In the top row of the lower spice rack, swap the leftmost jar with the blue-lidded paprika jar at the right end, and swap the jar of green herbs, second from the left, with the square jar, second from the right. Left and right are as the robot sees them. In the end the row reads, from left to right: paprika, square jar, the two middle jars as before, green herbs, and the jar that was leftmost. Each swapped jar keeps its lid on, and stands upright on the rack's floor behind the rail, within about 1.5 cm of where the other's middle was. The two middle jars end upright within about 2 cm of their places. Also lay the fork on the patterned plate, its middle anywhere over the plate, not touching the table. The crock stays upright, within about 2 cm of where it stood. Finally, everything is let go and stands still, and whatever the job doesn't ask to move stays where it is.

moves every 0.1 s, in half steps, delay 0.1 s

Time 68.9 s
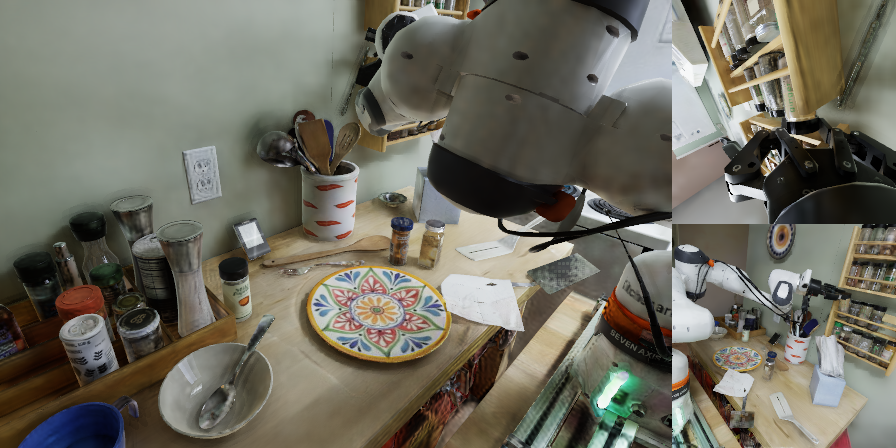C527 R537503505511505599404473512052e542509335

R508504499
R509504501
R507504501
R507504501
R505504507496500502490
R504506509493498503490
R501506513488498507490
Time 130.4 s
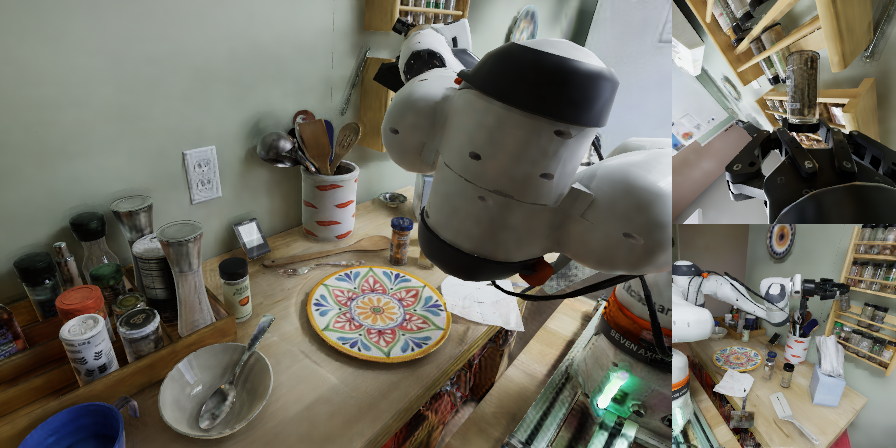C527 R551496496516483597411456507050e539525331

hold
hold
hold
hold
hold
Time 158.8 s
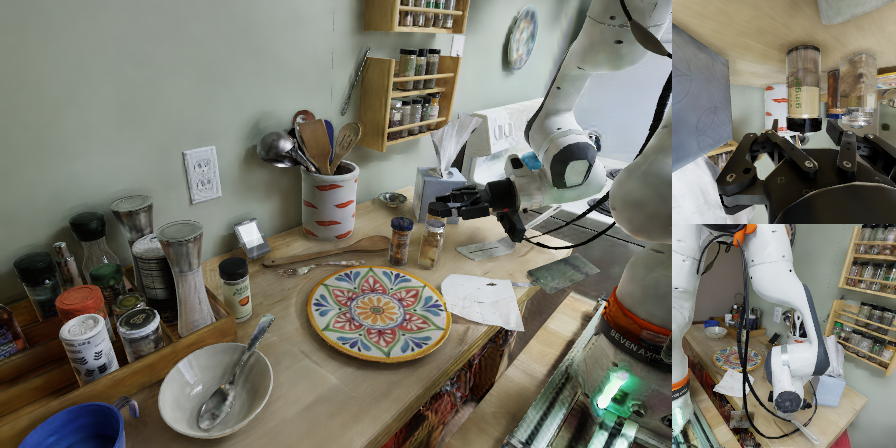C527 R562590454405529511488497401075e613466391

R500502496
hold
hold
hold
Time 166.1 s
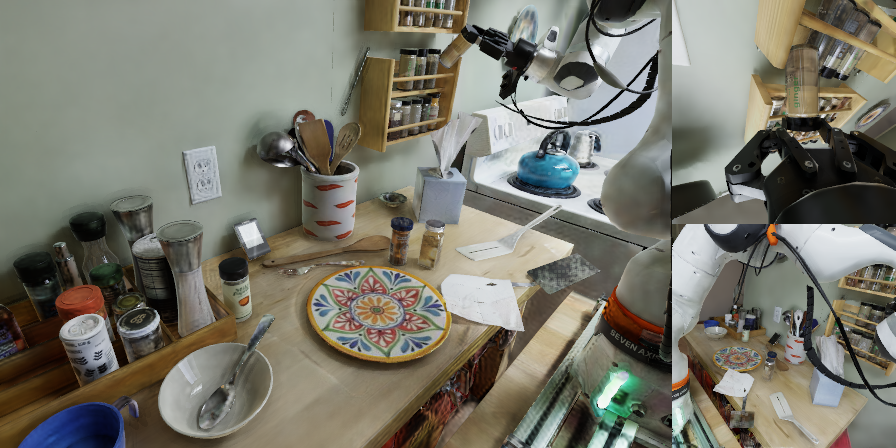C527 R589494532410465526463529412052e621476407

R488536539
R489536541501500497490
R486538540500500496490
R485538538497500493490
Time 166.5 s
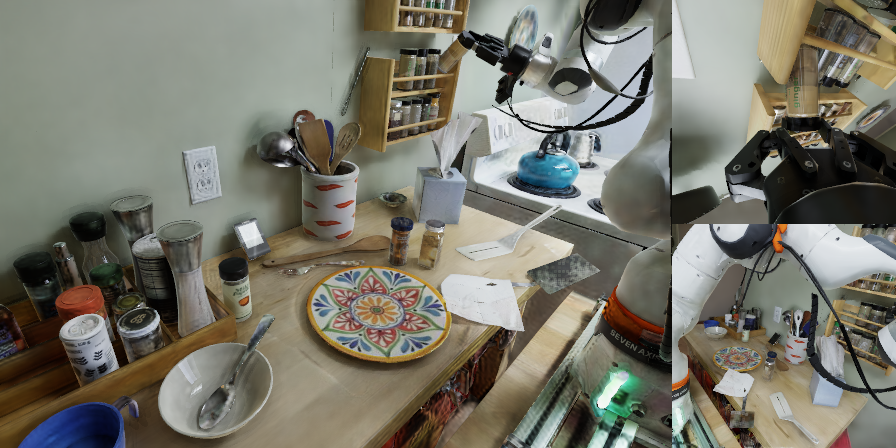C527 R588498535410465526463528411052e620479410

R484534539494500490490
R481532538488500486490
R479528534484500483490
R479528534483500479490
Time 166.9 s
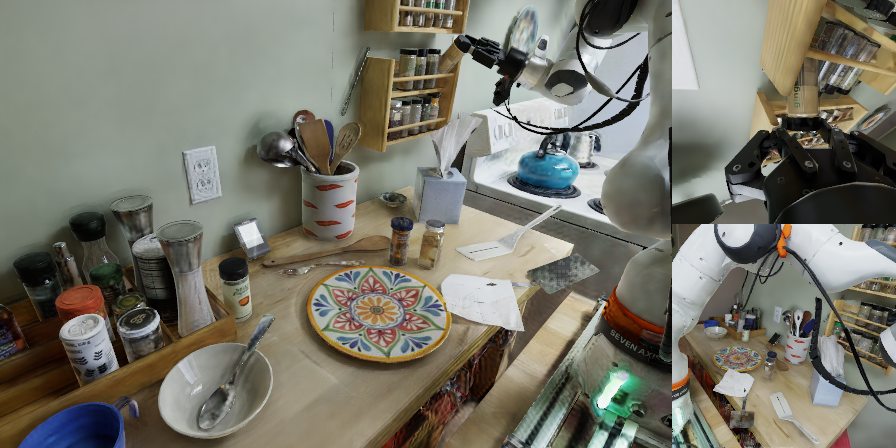C527 R587500538409467527464527411052e620480411

R481526532483500479490
R482524531482500477490
R483522528480500478490
R485522528480500478490
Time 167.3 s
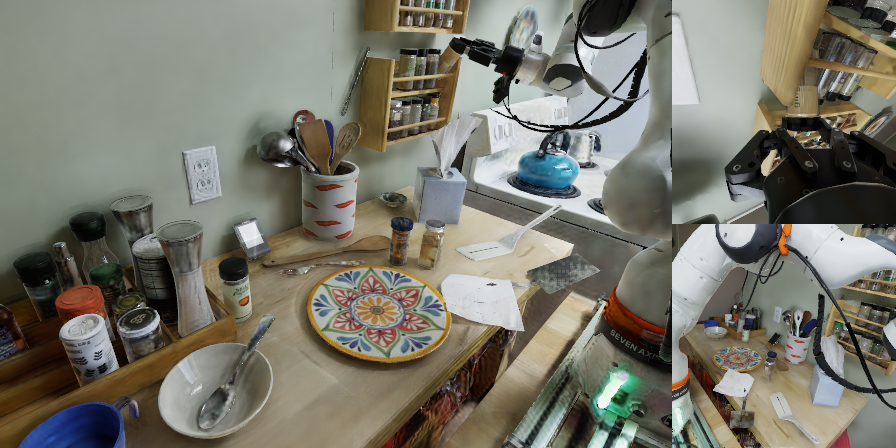C527 R584501541407477528467522408052e619480411

R487520527480502478490
R486520525482502477490
R486520525481502475490
R488520524481502475490
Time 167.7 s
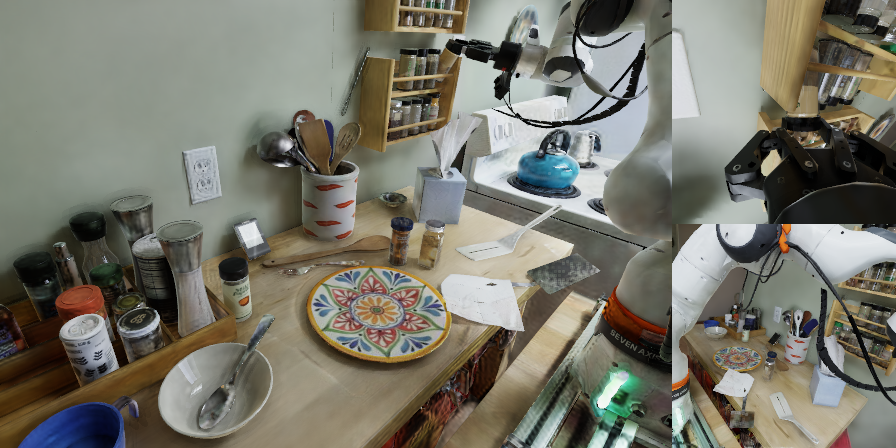C527 R582502542406485529468517407052e618480411

R488520524481502475490
R488520524482502477490
R490520523482502477490
R490520523480502478490
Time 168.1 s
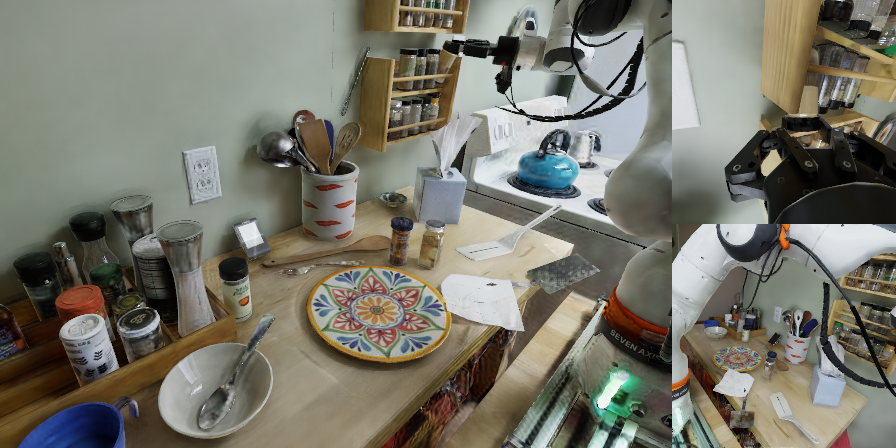C527 R581503544405495530470512405052e617480411

R490520523480502478490
R490520523481502475490
R489522522481502475490
R489522522481502475490
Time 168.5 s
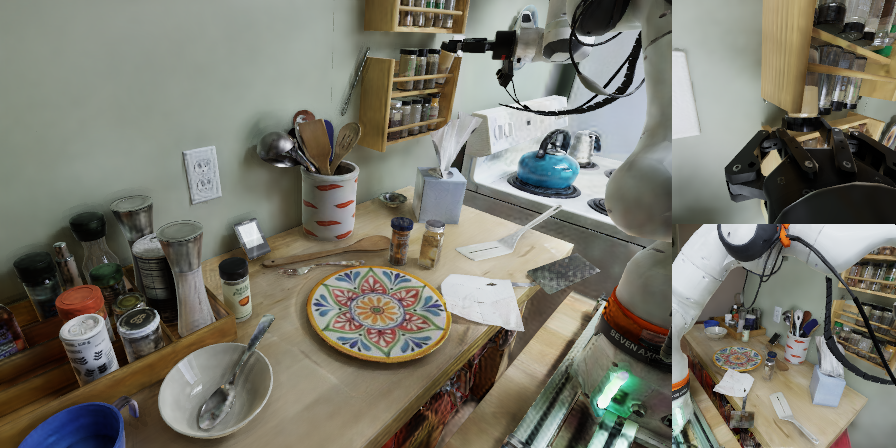C527 R580503546405504530471507405052e616480411

R489524522482502477490
R491526521482500477490
R490528519480500478490
R489530520479500476490
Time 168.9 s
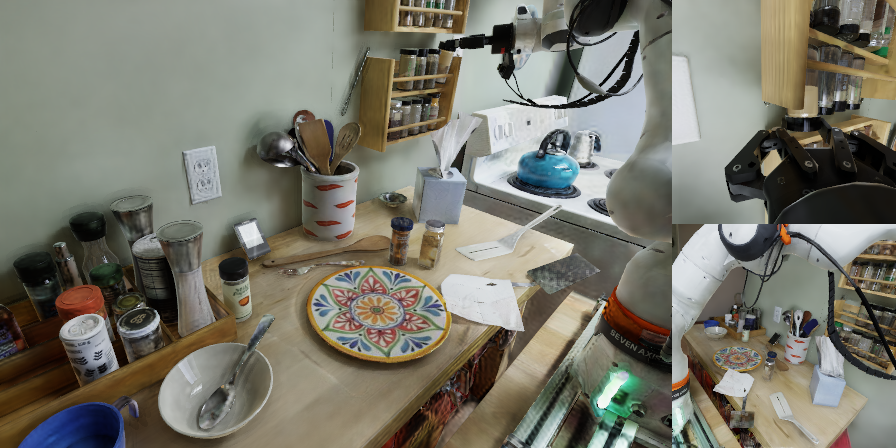C527 R578502547405513530470502405052e615480411

R488532518479500476490
R485532515481498475490
R487532512485498480490
R491530510489498485490
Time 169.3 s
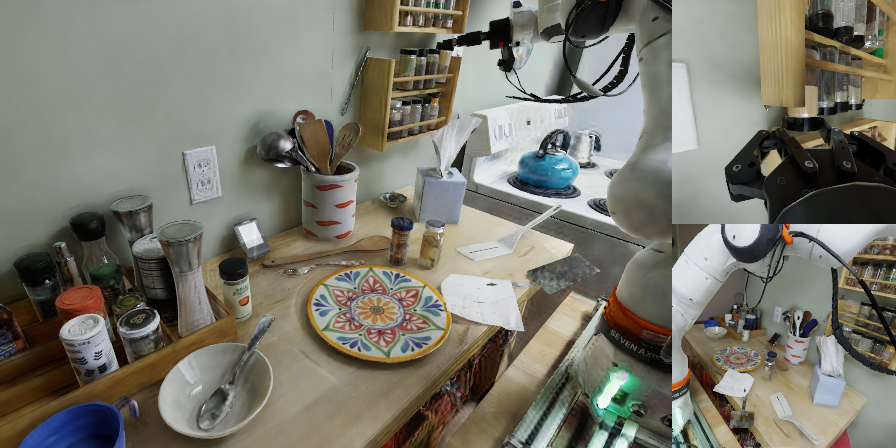C527 R577503548407522528470497405052e614481412

R496530510493500488490
R497530510494500490490
R497530508495500489490
R497530508495500489490
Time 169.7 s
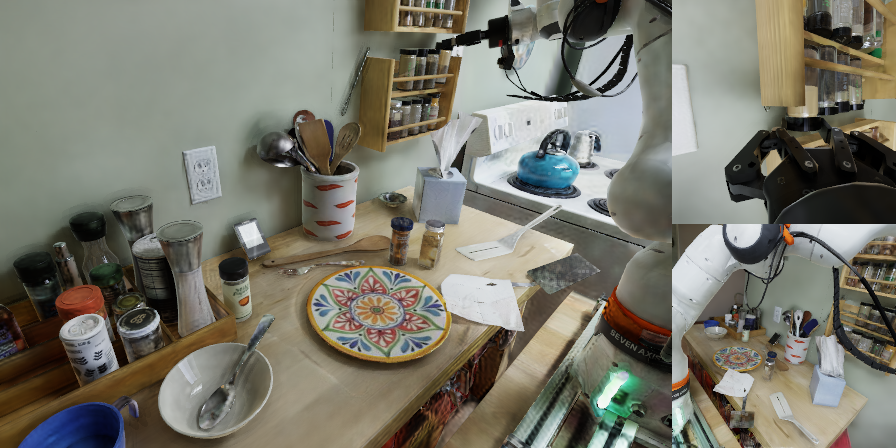C527 R576503548407524528470495405052e614481412

R497526508496500491490
R499518507498500494490
R498510505
R500508504
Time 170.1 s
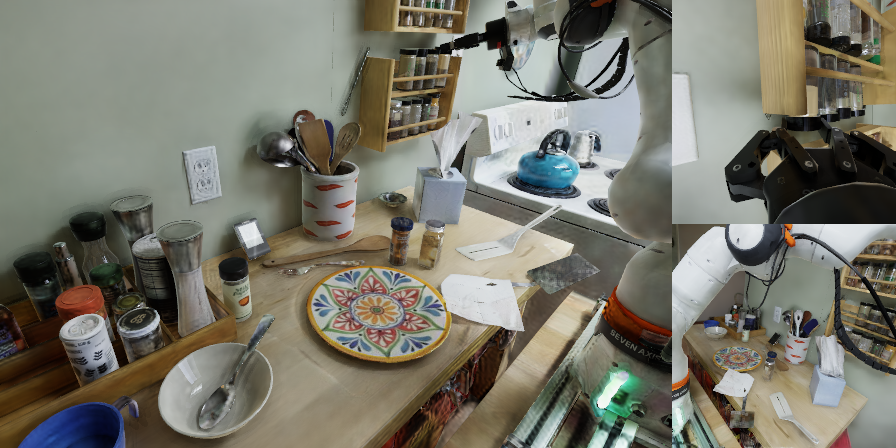C527 R576506549408528527470495405052e613482413

R499506503
R499506503
R499506503
R498506501
R500506500500500500514
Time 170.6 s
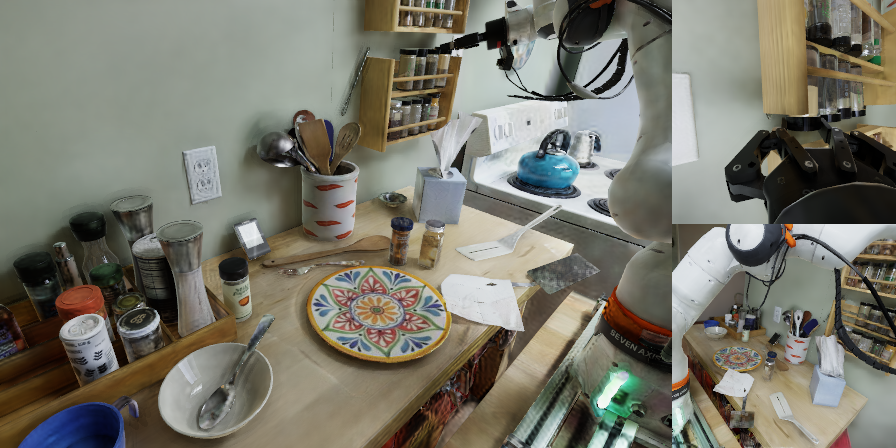C527 R576506549408529527470495405052e613483414

R500506500500500500510
R500506500500500500510
hold
R497494499
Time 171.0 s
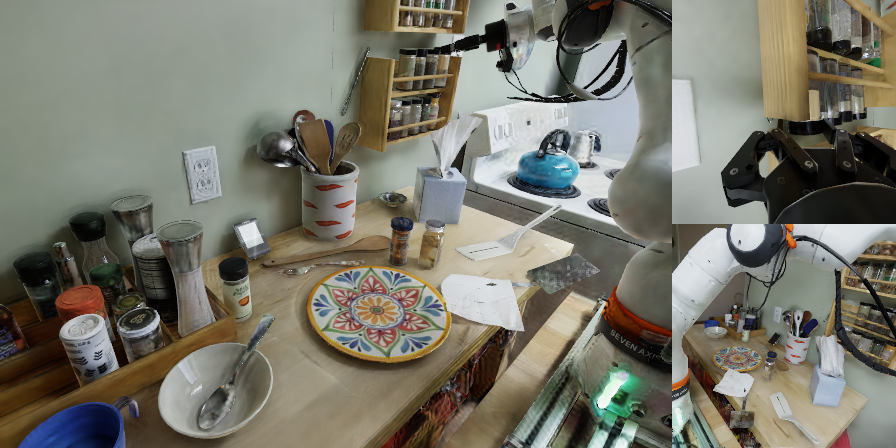C527 R576507549408529527470494405062e613483414

R497494499
R497494499
R497494499
R497494499
R497494499
R497494499
R515492494
R534488488
R557484481
R578480475
R591476465
